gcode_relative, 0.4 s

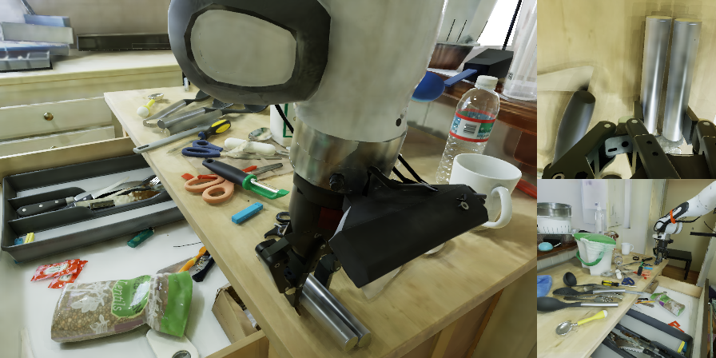R 447 -471 13, 7 12 -99, -96 27 -3, 38. Camera 185 -632 313, 66 58 -47, 68 -74 5

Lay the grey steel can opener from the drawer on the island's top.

G91 G1 X-0.2 Y-0.9 Z0.5 A0.0 B0.0 C0.0 S62.3
